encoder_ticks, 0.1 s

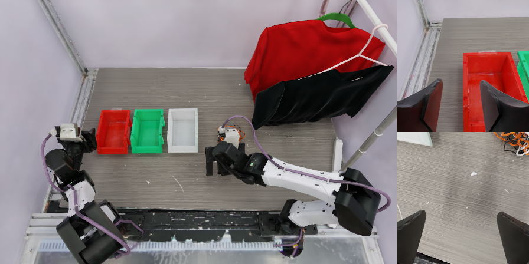R joints 57 72 42 -23 21 42, 196 -71 90, 60 28 -75, 21 -96 -18, 89. L joints 39 55 12 41 38 4, 298 410 173, 100 1 -2, 1 -100 -4, 46. Camera -165 2 961, 50 0 -87, 0 -100 -1
2691,2868,2522,1785,2286,2521,89,2490,2672,2187,2514,2479,2088,46

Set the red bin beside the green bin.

2691,2868,2522,1785,2286,2521,89,2489,2671,2190,2462,2475,2090,47
